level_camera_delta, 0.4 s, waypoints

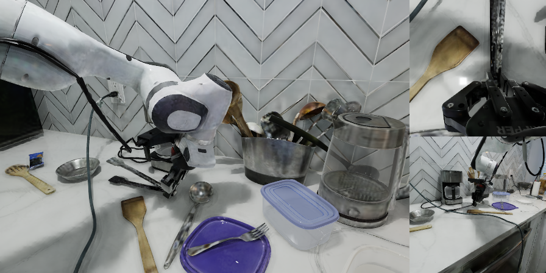R -109 380 555, -41 90 16, 41 2 91, 18. Camera 399, -1 36 93, 100 2 0

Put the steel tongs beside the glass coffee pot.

R497501504503499501482
